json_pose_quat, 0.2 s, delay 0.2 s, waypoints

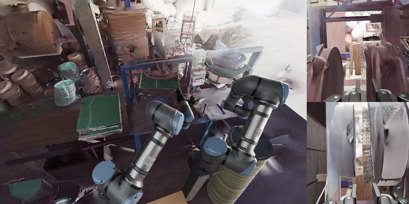R 509 -785 276, 99 -17 0, 0 0 -100, 27. L 563 -291 222, 100 -9 -1, -1 0 -100, 20. Camera -334 135 1013, 70 -17 -69, -23 -97 0
{"right": {"position": [0.509, -0.785, 0.276], "rotation": [0.455, -0.457, 0.542, -0.540], "gripper": 0.027}, "left": {"position": [0.563, -0.291, 0.222], "rotation": [0.476, -0.479, 0.523, -0.520], "gripper": 0.020}}

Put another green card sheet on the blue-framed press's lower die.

{"right": {"rotation": [0.451, -0.454, 0.545, -0.542]}, "left": {"position": [0.517, -0.286, 0.241], "rotation": [0.474, -0.476, 0.524, -0.524], "gripper": 0.027}}
